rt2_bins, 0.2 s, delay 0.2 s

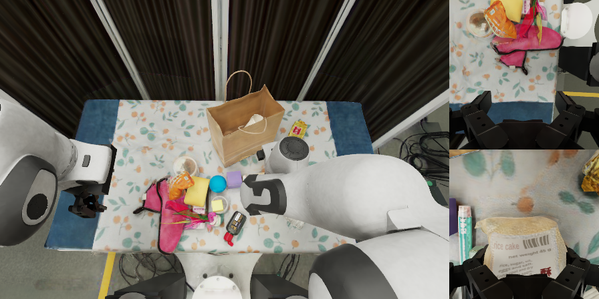R 418 -188 27, 0 1 -100, 26 -97 -1, 85. L 326 254 311, -1 -2 -100, -100 -1 1, 85. Camera 194 -38 873, 39 2 -92, 2 -100 -1

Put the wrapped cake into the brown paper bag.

0 128 128 128 128 128 128 1 128 128 128 128 128 128 0
